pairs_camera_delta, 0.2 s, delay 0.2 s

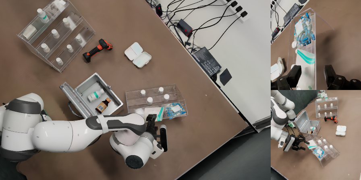R 103 166 1313, 29 -32 90, 12 95 30, 48. Camera 1493, 0 -30 -95

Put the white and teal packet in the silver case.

position x=-1 y=-3 z=+4 rotation rx=+1.0 ry=-0.1 rz=-0.2 grip=-1
